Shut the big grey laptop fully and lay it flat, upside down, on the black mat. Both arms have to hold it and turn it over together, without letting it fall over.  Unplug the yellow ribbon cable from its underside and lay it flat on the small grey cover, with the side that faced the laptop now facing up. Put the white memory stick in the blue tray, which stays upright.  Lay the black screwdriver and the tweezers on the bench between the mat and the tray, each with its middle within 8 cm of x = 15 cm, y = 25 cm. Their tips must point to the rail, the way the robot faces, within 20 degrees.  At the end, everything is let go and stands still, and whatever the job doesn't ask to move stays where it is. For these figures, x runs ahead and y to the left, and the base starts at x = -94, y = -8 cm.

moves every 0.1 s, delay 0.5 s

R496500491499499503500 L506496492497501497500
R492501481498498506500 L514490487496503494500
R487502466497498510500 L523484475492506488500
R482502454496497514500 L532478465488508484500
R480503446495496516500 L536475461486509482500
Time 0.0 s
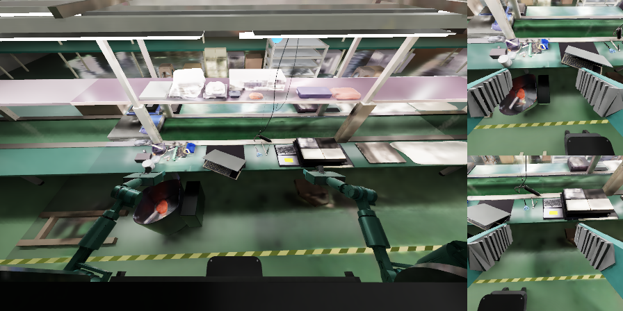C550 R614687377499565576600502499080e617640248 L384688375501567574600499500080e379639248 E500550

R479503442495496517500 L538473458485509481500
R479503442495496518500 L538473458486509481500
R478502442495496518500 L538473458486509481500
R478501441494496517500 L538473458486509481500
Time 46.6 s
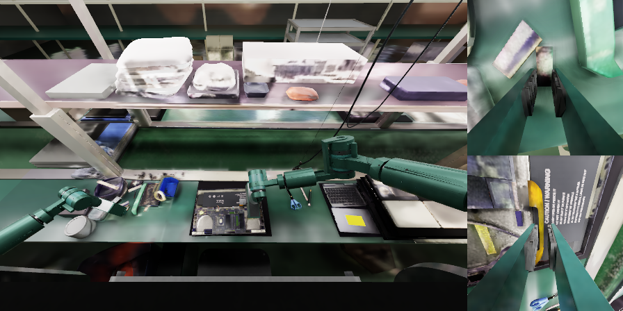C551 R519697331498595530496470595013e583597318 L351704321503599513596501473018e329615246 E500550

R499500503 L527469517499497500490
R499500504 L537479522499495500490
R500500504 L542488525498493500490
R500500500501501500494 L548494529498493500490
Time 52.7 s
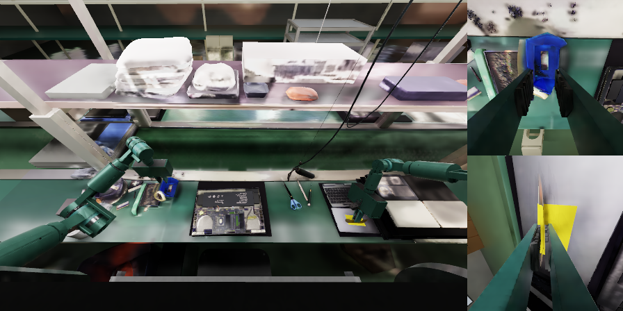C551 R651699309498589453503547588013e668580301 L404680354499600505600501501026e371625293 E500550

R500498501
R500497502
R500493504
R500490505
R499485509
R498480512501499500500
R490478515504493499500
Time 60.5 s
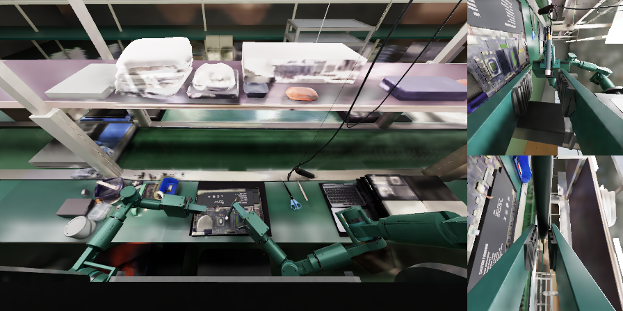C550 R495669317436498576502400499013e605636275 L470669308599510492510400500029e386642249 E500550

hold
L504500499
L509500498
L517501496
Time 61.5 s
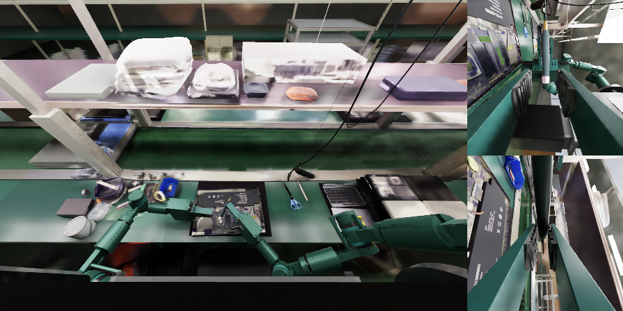C550 R492668317435495576505400498013e599636273 L478668306600506492506400499029e392642247 E500550

L502500499500500499470e495500502
L500501500500500500479
L500500500500500500486
L500500500500500500486
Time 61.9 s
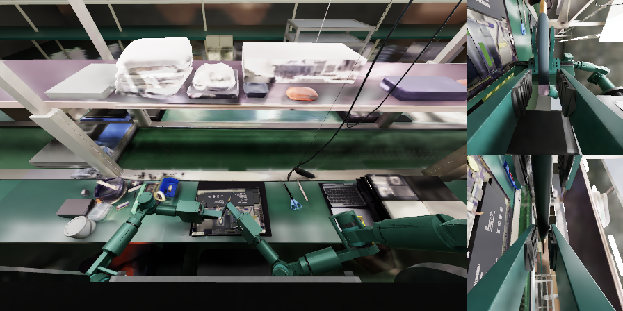C550 R492668317435495576505400498013e599636273 L486668304600506493506400499029e396642246 E500550

L500500500500500500486
hold
hold
hold
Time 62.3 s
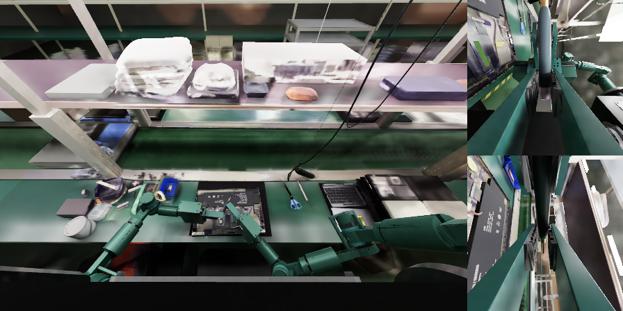C550 R492668317435495576506400498013e599636273 L487668304600505492505400499014e396642246 E500550

hold
R500500501500500500519
R500500500500500500519
R504500496500500500513 L496501501
R507501492 L492500501
R516503488500501498500 L481502502501499504490
R524503485499501496500 L472504504501498508490e475500493
R536507489497500491500 L462510507504496519490e466498485
R544508495496501487500 L456514510506493529490
R552511502494501482500 L452517512509492535490
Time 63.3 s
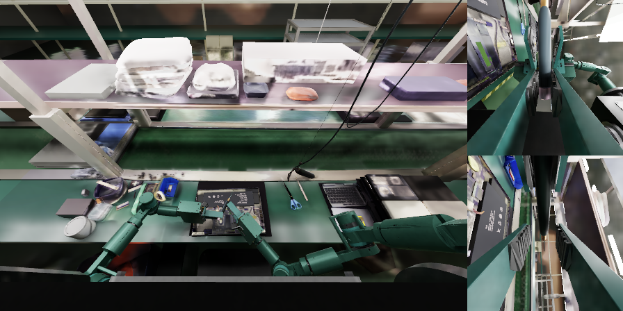C550 R494669316435495576506400499031e602637272 L485669304600506492506400499014e393642245 E500550

R558514506493501479500 L449521512509491539490
R560513508493502479500 L449519513510491540490
R560514508493502478500 L448519515510491540490
R559512508493502479500e541478512 L449518514509491540490
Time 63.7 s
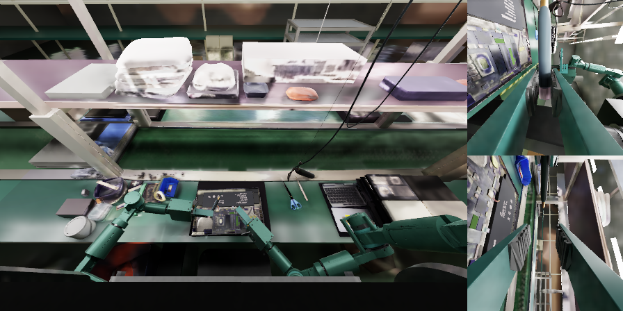C551 R508670311437505577493400501031e615635273 L470672307595532500532405496014e384641242 E500550

R559513508492502479500e536477511 L448518515509491540490
R560513508492502479500 L456519513509493535490
R559512508493502479500 L463522511507493530490
R560511509493502478500 L475528507504496519490
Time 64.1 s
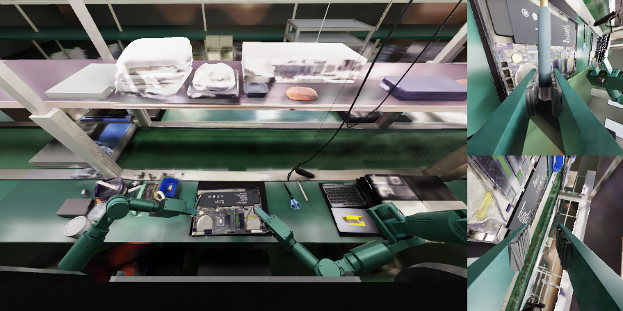C551 R532676313444533576461409512031e635628279 L448681313558579518581442493014e378640238 E500550

R559511509493501478500 L486530505503498510490
R556509511494500479500 L492527501501499504490
R553508511493499479500 L498522500
R546504516493491478500 L500515500
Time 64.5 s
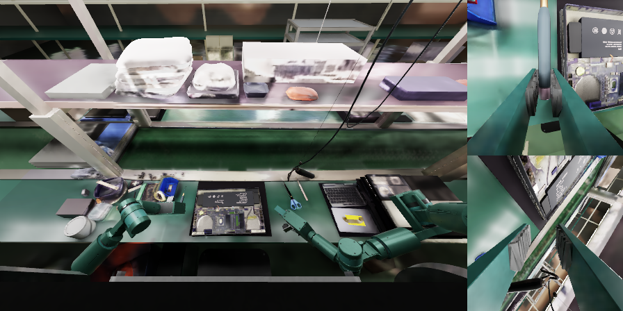C551 R558681317461557573435427522031e649618286 L428690318508594532600492500014e382641240 E500550

R539500520492483479500 L500508500
R532497526491476480500 L500503500500500500514
R527496528489472480500 L500500500500500500513
R519498528492477484500 L500500500500500500508
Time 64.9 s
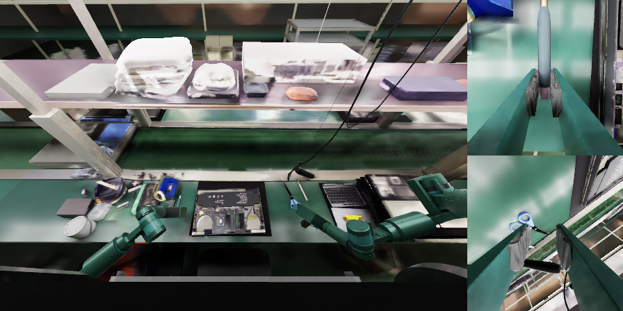C551 R582686321483573566415455528031e657605294 L425701319500594535600500501014e383641239 E500550

R514503524494482487500
R507506518496489493500 L500495498
R502507512498496498500 L500489495
R500505504 L500480492
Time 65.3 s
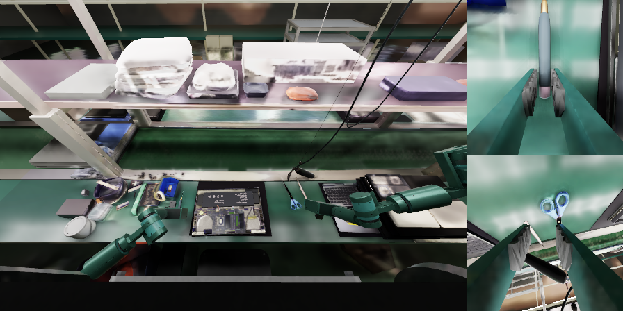C551 R596686329488586549401488498031e662587304 L425703319500594535600500501026e382640239 E500550

L500473489
L500470488
L500470488
L500479491
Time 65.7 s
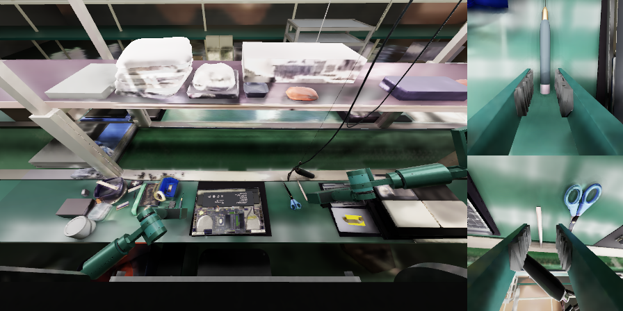C551 R600688337491590542402499481031e662576309 L424701318500594535600500501026e382640238 E500550

L500485494
L500493497e507500496
Le506500496
hold
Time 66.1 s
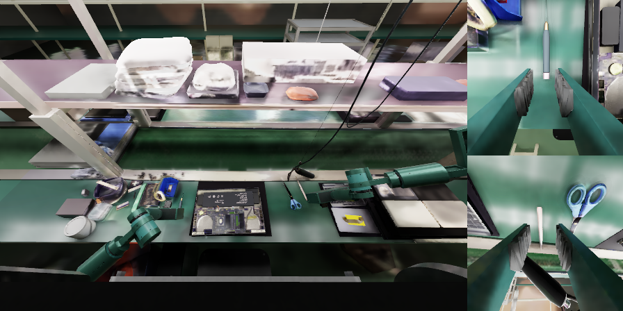C551 R600689338491590542402499480031e661576309 L424688314499594535600500501026e384640237 E500550

hold
hold
R500503505
R500507509
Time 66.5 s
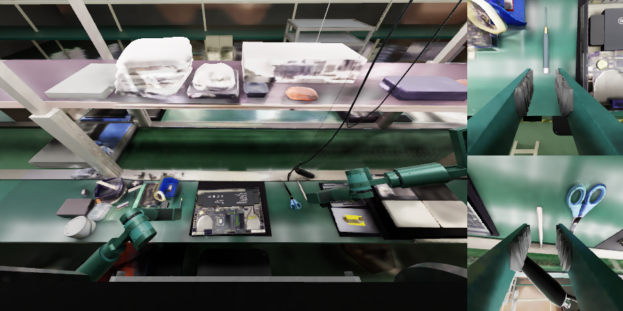C551 R600689338491590542402499480031e661576309 L424684312500594535600500501026e386640236 E500550

R500513516501501500500
R499518521
R498519521500501500492
R498519519500501500492
R498517514500500500495
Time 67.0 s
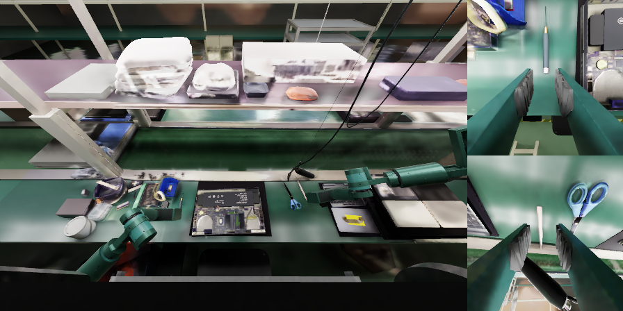C551 R600690339491591542402500480031e660577310 L424684312500594535600500501026e386640235 E500550

R499513509
R499509505
R499506502
R500503501
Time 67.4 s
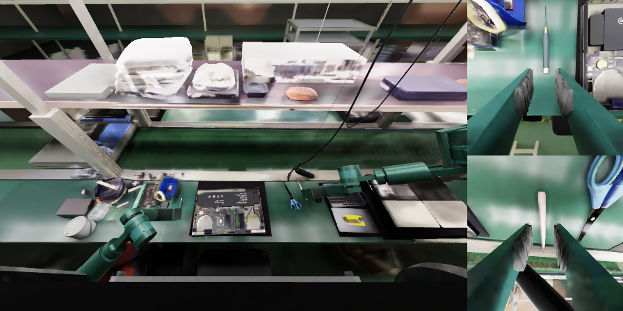C551 R600698349492590543402500482024e657580311 L424684312500594535600500501026e386640235 E500550

hold
hold
hold
R500500500500500500477
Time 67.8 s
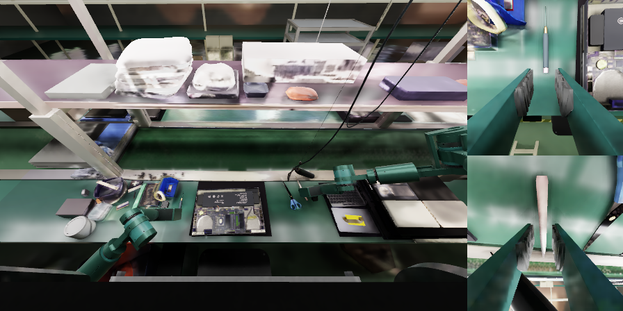C551 R599702351492590542402500481023e654583312 L424684312500594535600500501026e386640235 E500550

R500501500500500500477
R500501500500500500486
R500500500500500500491
R500500500500500500491
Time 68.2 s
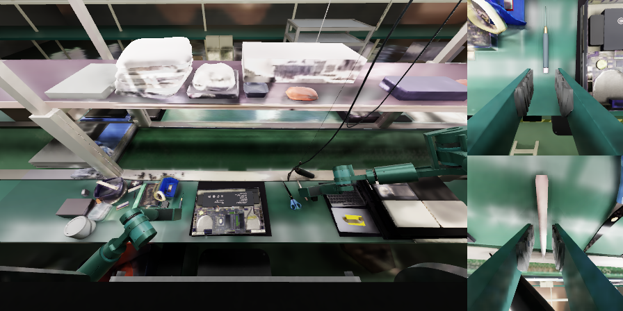C551 R599702351492590542402500481022e654583312 L424684312500594535600500501026e386640235 E500550

R500500500500500500491
hold
hold
hold
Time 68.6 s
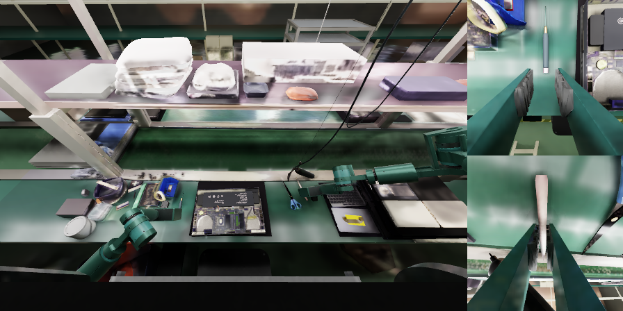C551 R599702351492590542402500481009e654583312 L424684312500594535600500501026e386640235 E500550

hold
R500494497
R501488494 L500500500
R499480486501503502491 L503499501
R499474480502506504491 L505499502500500498500
R494478470505514509491 L510498503499501493500
R490482461508522514491 L515496504498503489500
R482488455510525518491 L520494506497504484500
R475492454510527521491 L523494507496504481500
R467492464509521521491 L525494507495504481500
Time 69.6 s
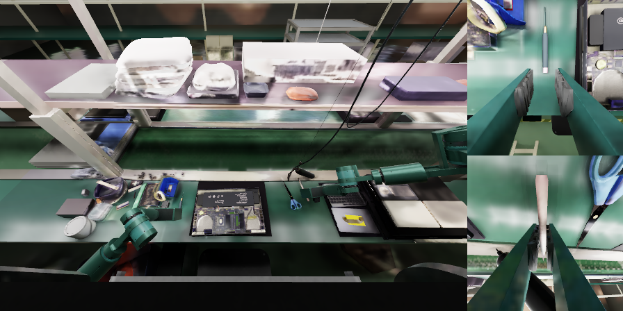C551 R598694345491589544401497486009e658583309 L425684312500594535600499501026e386641236 E500550

R460492472507513520491 L525493508496504481500
R452491482507506520491 L526492508496504480500
R447491489506501520491 L526493507496505480500e501501508
R444490493506499520491 L526492508496505480500e502501509
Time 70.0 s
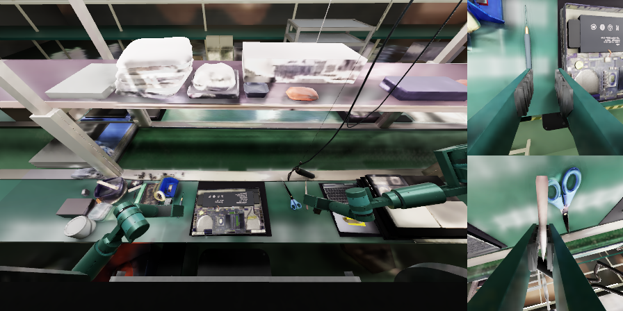C551 R591688329488579560407469522009e660595300 L434682314523593529597477497026e385641237 E500550

R443489496506498519491 L526492508495504480500
R442489496506498519491 L526492508496504481504
R442489496507499519491 L525492508496504481500
R442489495506498519491 L525491508496504480500
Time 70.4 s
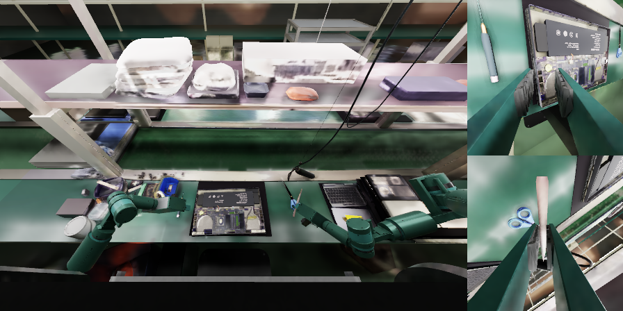C551 R571683320473566570424440527009e654612290 L445679317551583521586449492026e383641241 E500550

R442489496506498519491 L526491508496504480500
R443489497506499519491 L526490507495505480500
R441489495506498520491 L526490508495505480500
R441488496507498520491e459522474 L526490509496504480500
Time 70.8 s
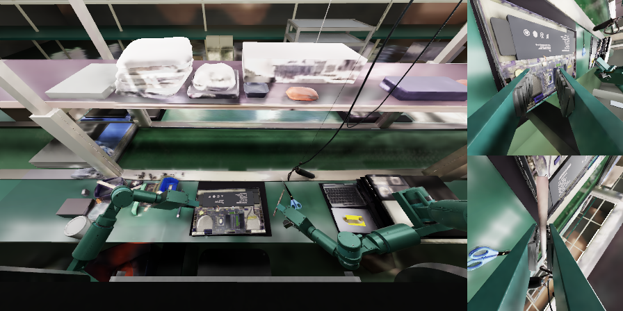C551 R547679319454548575445419519009e644622284 L457676320575565512566426491029e384641246 E500550

R442488496507499519491e453519474 L526490508496504480500
R447489495506499517491 L524490508496504482500
R449489496506499516491 L523491508496504483500
R462491497505499512491 L517493506497503487500
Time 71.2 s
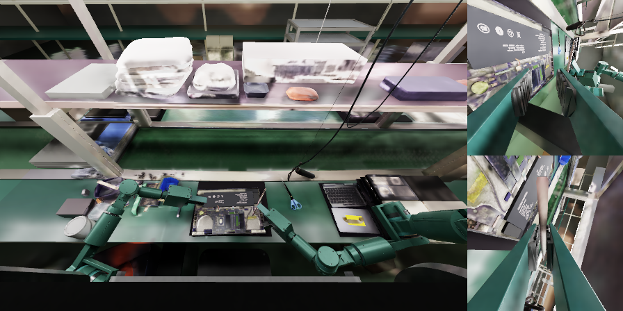C550 R522674318441526577471405510009e629632276 L467673324591541502541409493029e387641254 E500550

R473494498503499508491 L511496503498502491500
R487495499501499505491 L505496503499501495500
R497499500
hold
